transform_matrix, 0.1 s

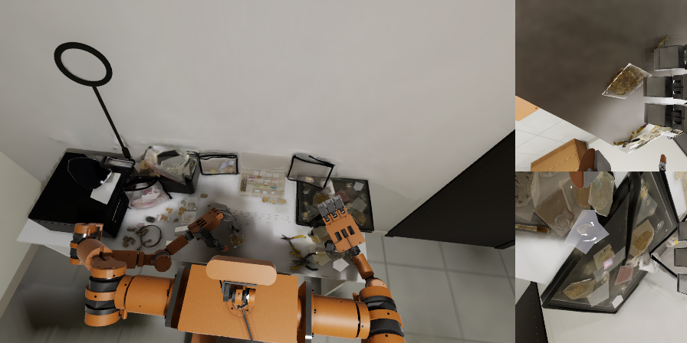R 397 -369 124, 17 -27 -95, -89 38 -26, 112, tips -127 -32 146, -221 -158 112, -197 -190 111, -170 -216 97. L 296 117 77, -60 -50 -63, 78 -19 -59, 75, tips -133 53 134, -167 137 129, -143 166 127, -118 190 104. Camera -89 -36 1356, 53 4 -85, 10 -99 2
right matrix: -0.429 -0.888 0.165 0.397 -0.886 0.378 -0.269 -0.369 0.176 -0.262 -0.949 0.124; gripper: 0.112; thumb: -0.127 -0.032 0.146; index: -0.221 -0.158 0.112; middle: -0.197 -0.190 0.111; ring: -0.170 -0.216 0.097
left matrix: -0.172 0.783 -0.598 0.296 0.847 -0.192 -0.495 0.117 -0.503 -0.592 -0.630 0.077; gripper: 0.075; thumb: -0.133 0.053 0.134; index: -0.167 0.137 0.129; middle: -0.143 0.166 0.127; ring: -0.118 0.190 0.104

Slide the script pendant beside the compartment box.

right matrix: -0.425 -0.890 0.165 0.397 -0.889 0.376 -0.260 -0.366 0.169 -0.258 -0.951 0.124; thumb: -0.128 -0.033 0.146
left matrix: -0.172 0.783 -0.598 0.294 0.848 -0.191 -0.495 0.119 -0.501 -0.592 -0.631 0.076; gripper: 0.074; ring: -0.118 0.190 0.105
